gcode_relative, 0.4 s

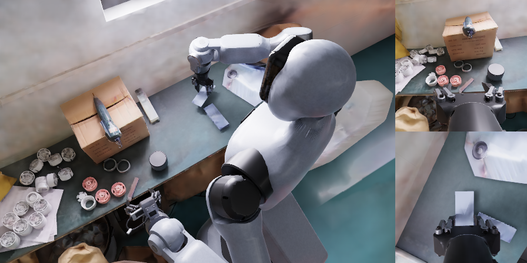R 474 -243 106, 2 -9 -100, -98 -17 0, 49. L 313 295 179, 75 -21 -63, -30 -95 -3, 81. Camera -123 473 1311, 34 -39 -86, -75 -66 0

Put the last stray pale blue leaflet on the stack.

T1 G91 G1 X-17.6 Y5.6 Z-2.3 A0.1 B1.0 C11.1 S37.5
T2 G91 G1 X9.3 Y-52.0 Z-17.4 A3.0 B3.1 C-3.1 S62.9
